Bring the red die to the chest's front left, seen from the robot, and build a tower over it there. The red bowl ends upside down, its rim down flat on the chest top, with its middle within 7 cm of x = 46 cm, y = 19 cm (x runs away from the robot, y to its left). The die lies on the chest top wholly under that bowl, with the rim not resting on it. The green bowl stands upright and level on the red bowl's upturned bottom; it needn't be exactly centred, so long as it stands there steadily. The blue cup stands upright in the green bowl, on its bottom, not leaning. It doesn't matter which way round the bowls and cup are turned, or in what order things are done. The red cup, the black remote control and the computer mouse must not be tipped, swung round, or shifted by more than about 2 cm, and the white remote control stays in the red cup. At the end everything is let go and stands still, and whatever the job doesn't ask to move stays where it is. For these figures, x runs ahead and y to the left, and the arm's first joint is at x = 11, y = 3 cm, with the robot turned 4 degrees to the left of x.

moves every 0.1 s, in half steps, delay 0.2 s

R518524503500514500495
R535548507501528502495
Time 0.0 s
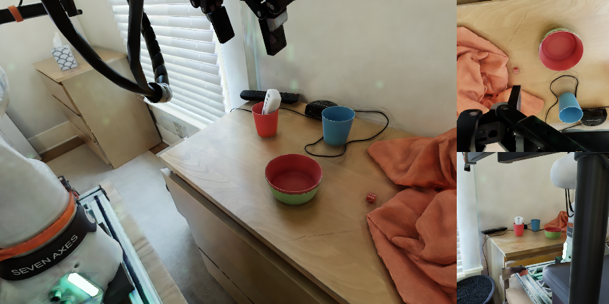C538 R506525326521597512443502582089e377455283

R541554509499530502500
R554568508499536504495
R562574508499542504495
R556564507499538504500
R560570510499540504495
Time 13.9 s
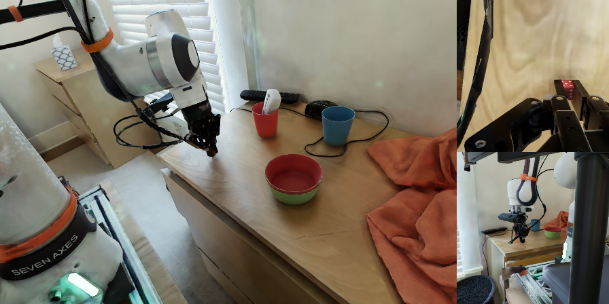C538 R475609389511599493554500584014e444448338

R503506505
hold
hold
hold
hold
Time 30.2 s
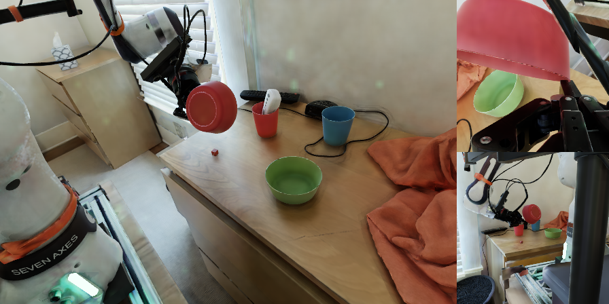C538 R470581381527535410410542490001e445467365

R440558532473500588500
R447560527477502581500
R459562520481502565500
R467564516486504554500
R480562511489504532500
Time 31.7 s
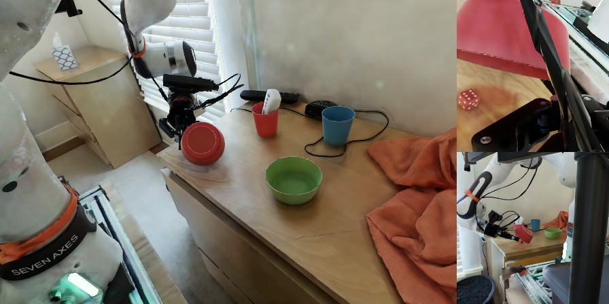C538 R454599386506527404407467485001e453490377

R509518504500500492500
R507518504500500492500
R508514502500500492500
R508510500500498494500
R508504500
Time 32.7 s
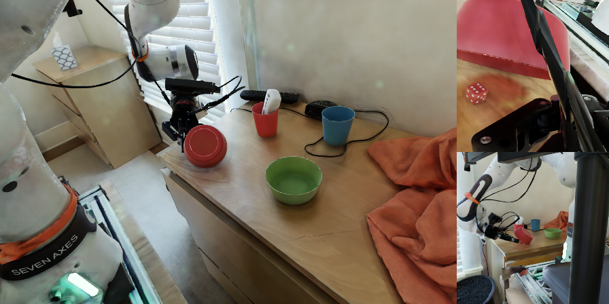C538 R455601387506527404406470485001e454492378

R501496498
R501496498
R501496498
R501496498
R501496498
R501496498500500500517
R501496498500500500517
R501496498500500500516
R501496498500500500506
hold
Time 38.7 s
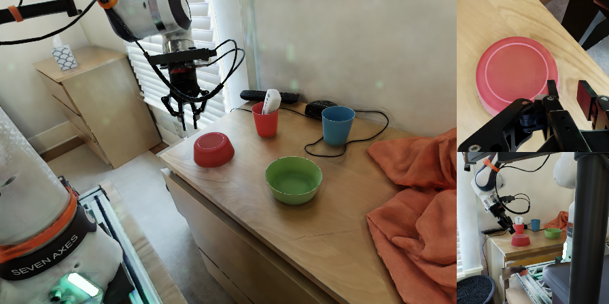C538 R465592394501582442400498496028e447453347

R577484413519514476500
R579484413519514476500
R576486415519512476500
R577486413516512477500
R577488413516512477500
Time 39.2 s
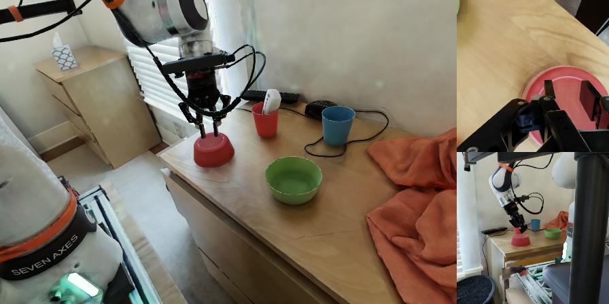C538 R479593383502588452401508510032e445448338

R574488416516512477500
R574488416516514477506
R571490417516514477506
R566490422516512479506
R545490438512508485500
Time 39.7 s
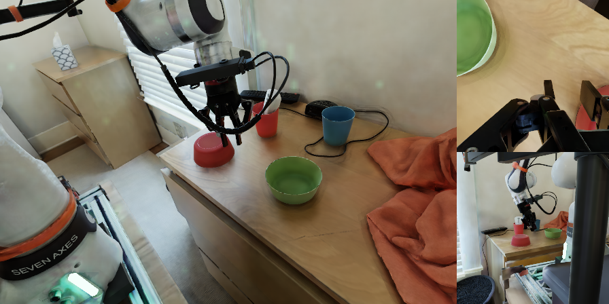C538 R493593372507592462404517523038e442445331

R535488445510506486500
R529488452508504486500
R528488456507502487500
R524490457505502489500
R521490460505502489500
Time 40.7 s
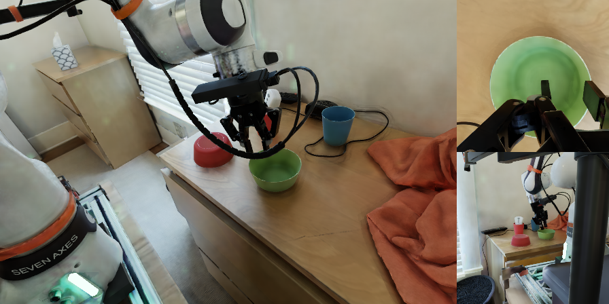C538 R506593361512595471409523535038e442443325

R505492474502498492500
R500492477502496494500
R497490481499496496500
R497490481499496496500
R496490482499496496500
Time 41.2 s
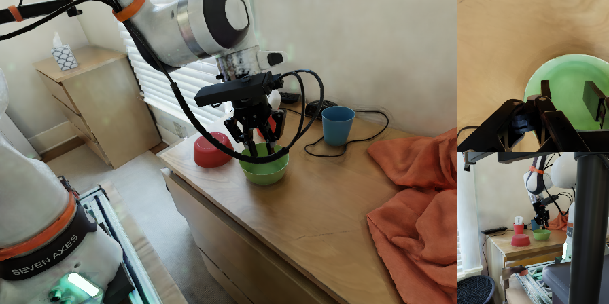C538 R507593359513595472410523537038e442443325

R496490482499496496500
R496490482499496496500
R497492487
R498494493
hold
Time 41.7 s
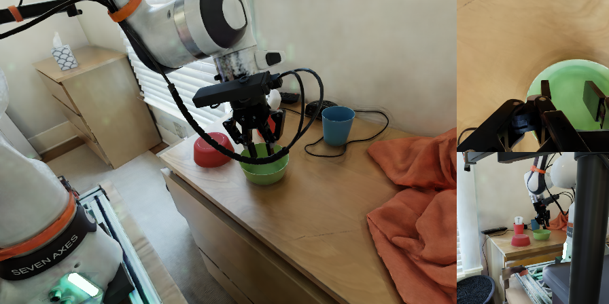C538 R507592357515595471410525535038e441442324

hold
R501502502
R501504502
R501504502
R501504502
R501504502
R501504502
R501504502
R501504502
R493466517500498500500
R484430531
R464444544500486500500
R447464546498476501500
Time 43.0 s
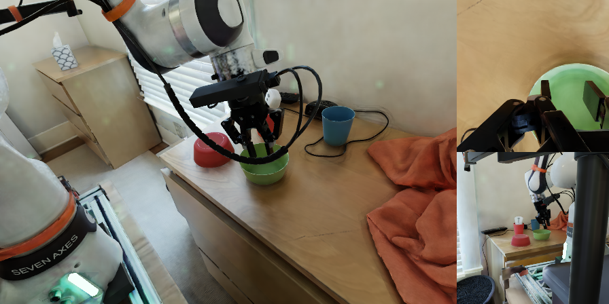C538 R507590358516595472410526536038e438441323

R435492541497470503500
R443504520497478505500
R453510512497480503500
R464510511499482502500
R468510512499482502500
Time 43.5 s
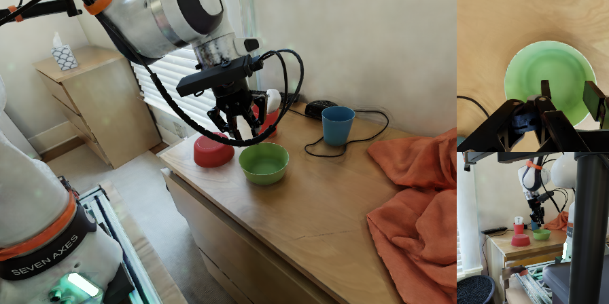C538 R499588366519595474407526524038e433440322

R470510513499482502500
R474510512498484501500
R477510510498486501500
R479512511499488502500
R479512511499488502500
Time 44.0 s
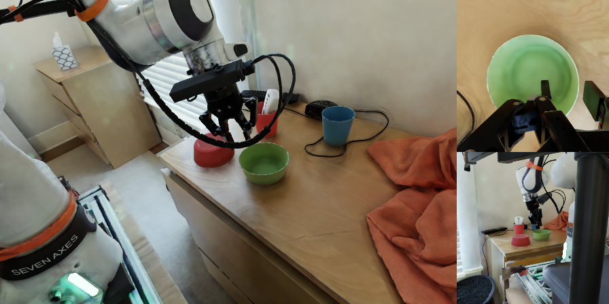C538 R496590367521595475405526516038e433440323

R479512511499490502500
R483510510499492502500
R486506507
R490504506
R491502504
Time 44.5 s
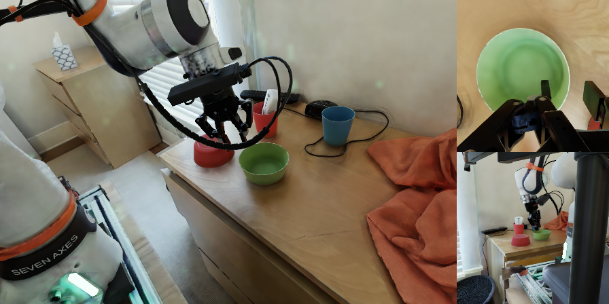C538 R494591369522595477404525512038e433441324

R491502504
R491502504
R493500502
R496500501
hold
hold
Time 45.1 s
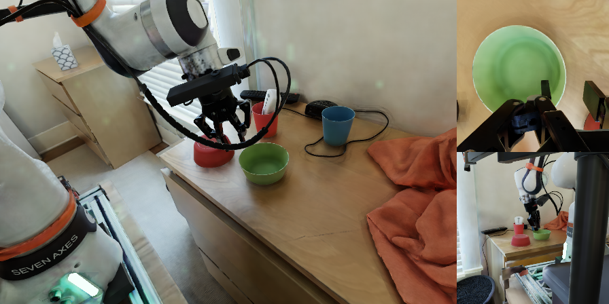C538 R493592369522595477404525511038e434441324

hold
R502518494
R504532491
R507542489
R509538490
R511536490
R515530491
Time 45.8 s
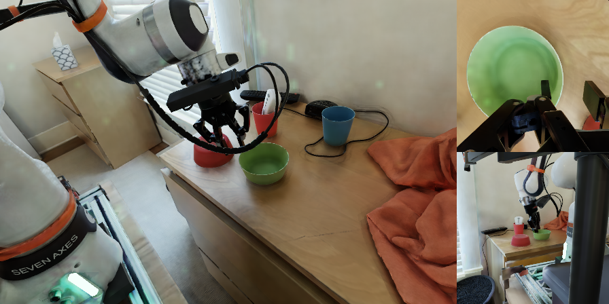C538 R492596368522595476404525509038e436442325

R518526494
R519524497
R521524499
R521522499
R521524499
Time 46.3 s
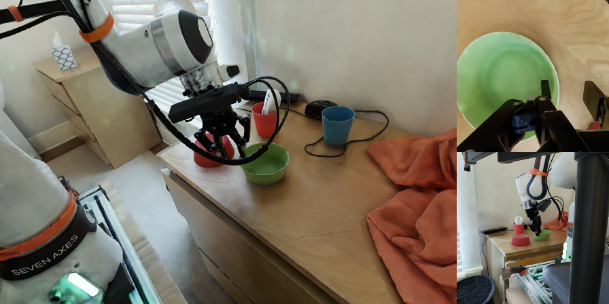C538 R491600367522595476404525509038e441443327

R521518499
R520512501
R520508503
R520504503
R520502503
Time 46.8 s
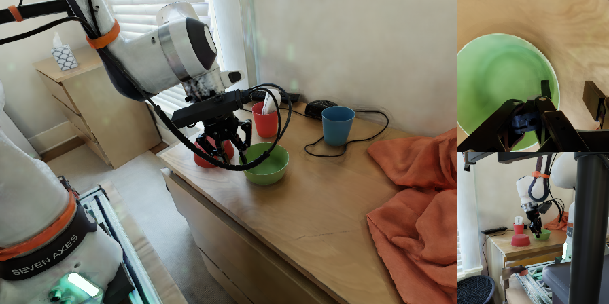C538 R492603366522595476403524509038e444444329

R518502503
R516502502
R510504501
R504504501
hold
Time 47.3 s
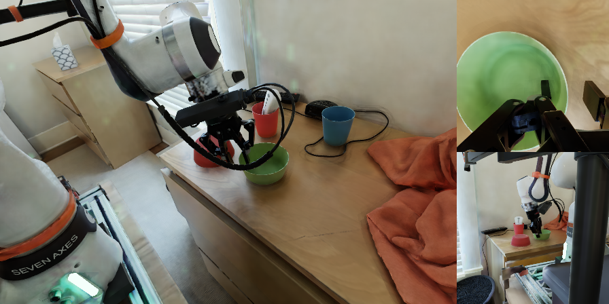C538 R494603366522595477404525510038e445445329

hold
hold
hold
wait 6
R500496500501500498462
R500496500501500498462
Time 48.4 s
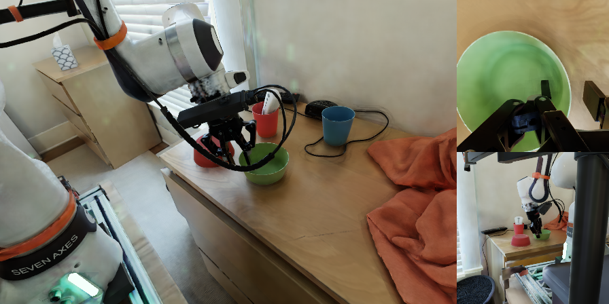C538 R494604366522595477404525511038e446445329

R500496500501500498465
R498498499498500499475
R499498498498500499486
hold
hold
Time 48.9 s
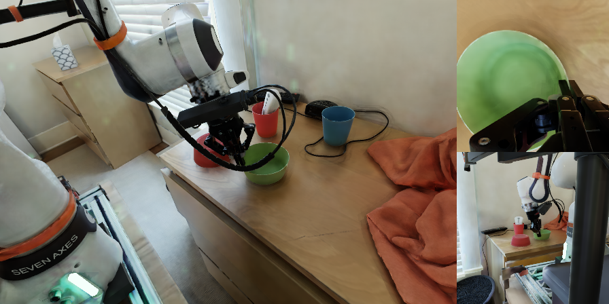C538 R494603367522595477404525511004e446445329

hold
hold
hold
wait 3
R501450498
R500402500
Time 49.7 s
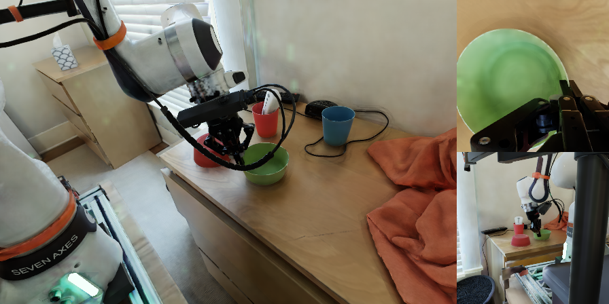C538 R494603367522595476404525510003e444445329

R477370517
R453352529
R426386538501494498498
R412426543502494499498
R410464544
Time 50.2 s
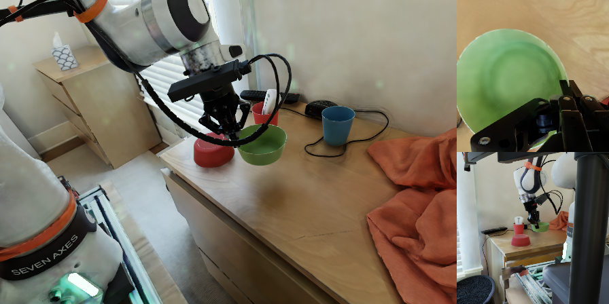C538 R491586372522594475404526513003e430440323

R434488530
R437496533
R435500541
R427498551
R438496548
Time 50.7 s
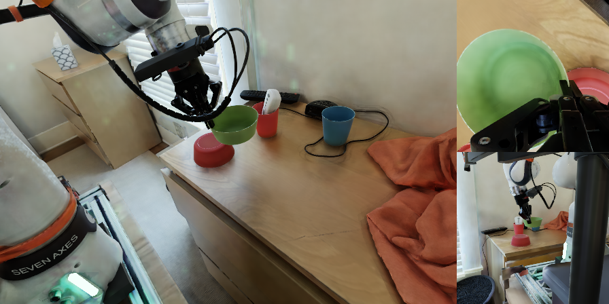C538 R478581379524594477404527510003e419439318

R438500554
R440504555
R440510555
R450512547498502506498
R466528534498504508498
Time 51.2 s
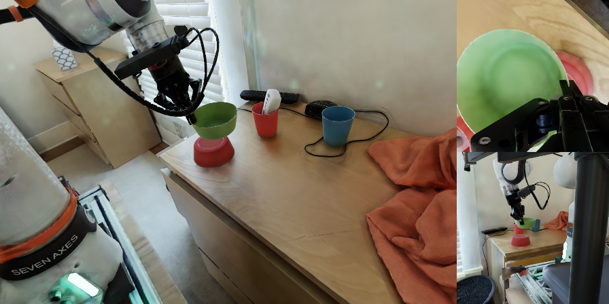C538 R467580386525594477404528509003e417439319

R481538526498504508498
R491546520500504508498
R495546519500502506498
R500540523
R502536523
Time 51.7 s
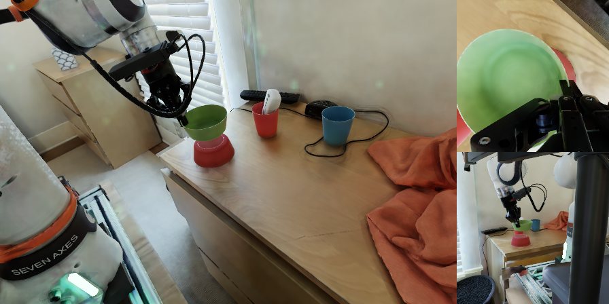C538 R461583388524594476404527510003e419439322

R505534522
R506534522
R509534521
R509530521
R509524521
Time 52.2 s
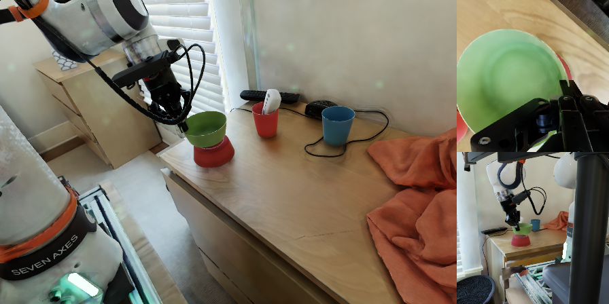C538 R460588389524594475404527510003e423440326

R509518521
R509514521
R509514521
R508512517
R503510511
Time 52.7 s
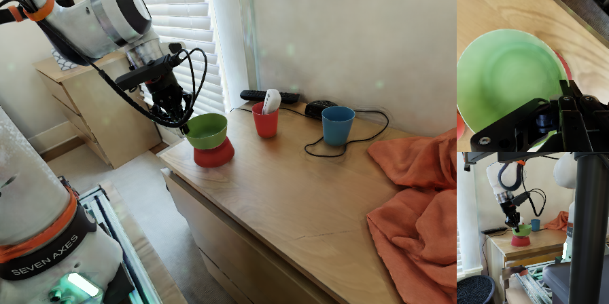C538 R461590390524594476404527510003e425441328

R500508506
R497502503
hold
R496498499
hold
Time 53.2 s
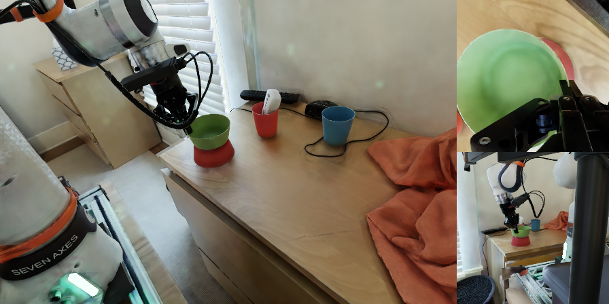C538 R461591391522595477404525511003e428441330

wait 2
R501498496
R501498496
R501498496
R501498496
R501498496500500500529
R501498496500500500529
R501498496500500500528
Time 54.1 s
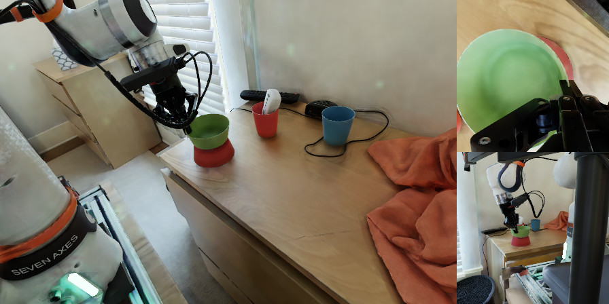C538 R461591392522595477404525511004e428441330

R501498496500500500517
R501498496500500500508
R501498496
hold
hold
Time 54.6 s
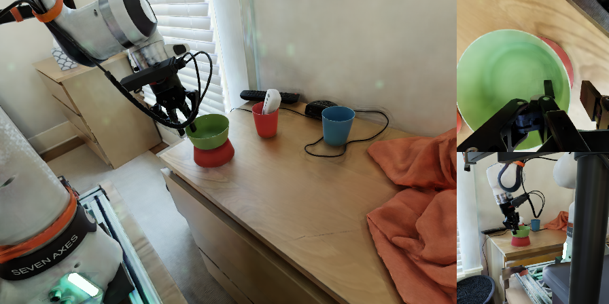C538 R461591391522595477404525511033e427441329

hold
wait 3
R491458510
R484416521
R515414514502498501500
R546426506502496501500
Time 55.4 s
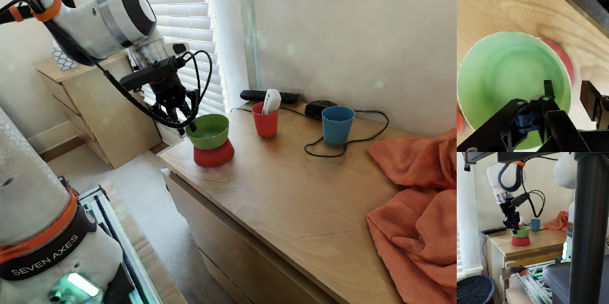C538 R461589392521595477404524512033e425441327

R567452495504496501500
R583480485
R588498480502500507500
R591506483504498507500
R596510490507496506500
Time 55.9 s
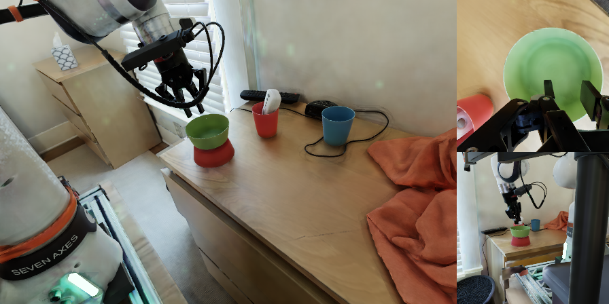C538 R471578391523595480404525511033e420439321

R597512494507496506500
R598516499507496506500
R602516504505496505500
R606518507505494505500
R609518510505494505500
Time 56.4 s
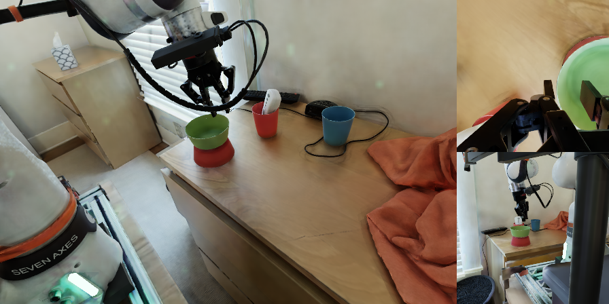C538 R488578387520597485403522513033e424439321

R610520513505494505500
R612522515505494505500
R611522517505496505500
R612524521505496505500
R612524521505496505500
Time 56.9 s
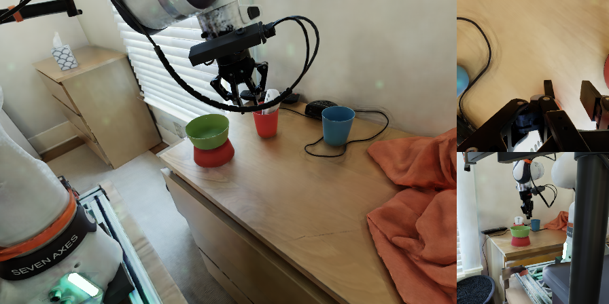C538 R507577385519598490403520512033e433441323

R612526523504496507500
R611526525506496508506
R611528527508496508506
R604528528506498508505
R582528526504498507500
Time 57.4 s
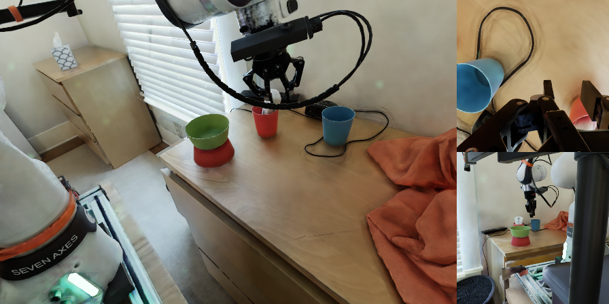C538 R526577386518598493402518511039e444444327

R572528525504498507500
R560526524504498507500
R555524521502498507500
R549522519502498507500
R543522516502498507500
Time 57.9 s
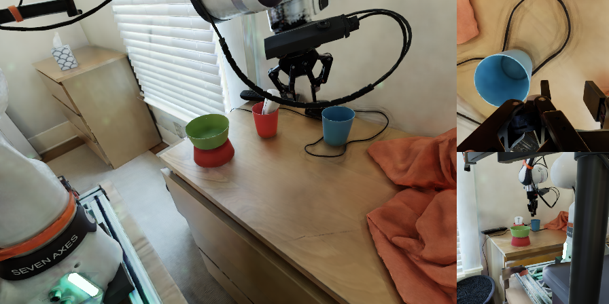C538 R538578388517599497402517511039e452447329

R535522516500500506500
R532522513500500506500
R527522513500500506500
R528522512500498508500
R526522511500498508500
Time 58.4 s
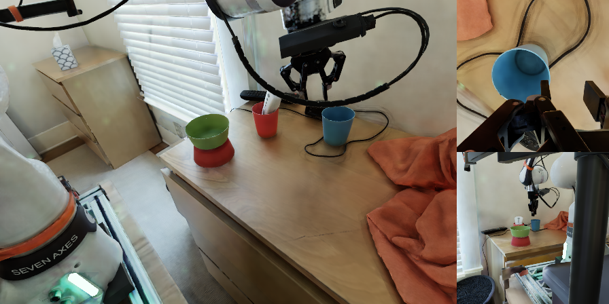C538 R544579389517599498402517511039e455449330

R522522510498500508500
R514522510498500506500
R510522511498500506500
R506520510498500506500
R506520510498500506500
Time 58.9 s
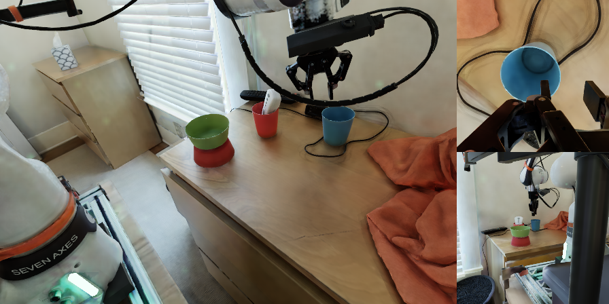C538 R546579389516599499402516511039e457450330

R506520510498500506500
R506518510498500506500
R504514507
R502508507
R499502504
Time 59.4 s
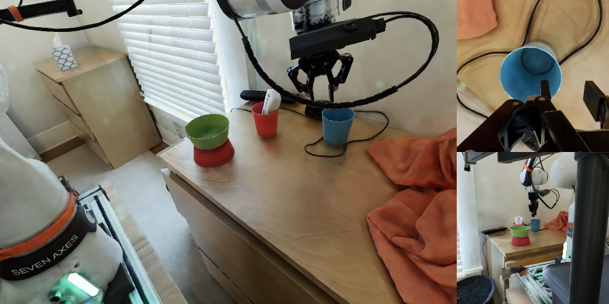C538 R547581389515599498402515511039e459451331

R497496503
R496494501
R496494499
R497496497
R497496495
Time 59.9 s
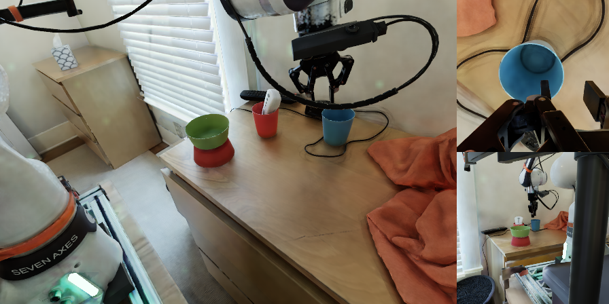C538 R548582390513599498402514511039e460453332

R497496495
R497496495
R497496495
R497496495
R499518496
R501536496
R503550497
R506548500
R511550505
R513548507
R514544508
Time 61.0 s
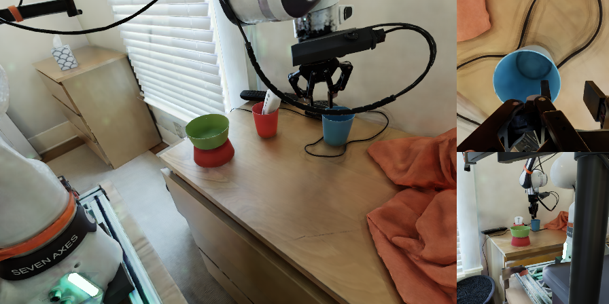C538 R547586389512599497401512511039e462454332

R516542508
R516538508
R518536509
R518536509502498494500
R520534509502498494500
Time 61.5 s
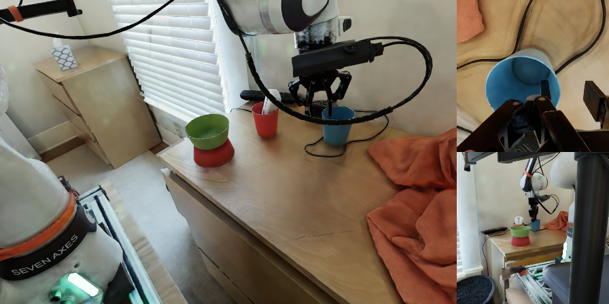C538 R547591389511599498401511511039e464456333

R520528509500498494500
R520522509500498494500
R520518509500498494500
R520516509500498494500
R520516509500498494500
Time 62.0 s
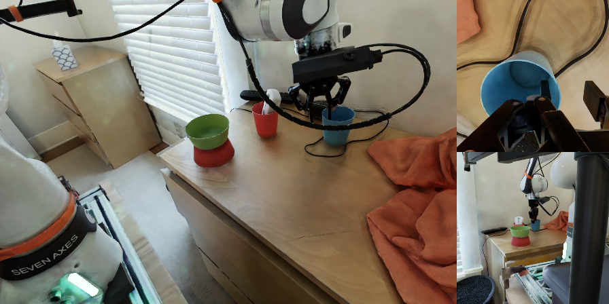C538 R547593389511599498401511511039e465457334

R520516509500498494500
R516516508
R511512507
R505506503
hold
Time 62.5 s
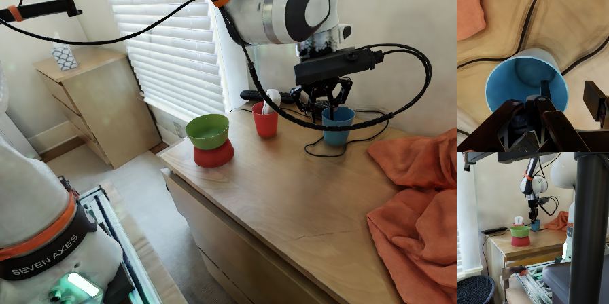C538 R549595390513599498401513510039e466458335

R500496500
R498494499
R498496499
R497496497
R497496497
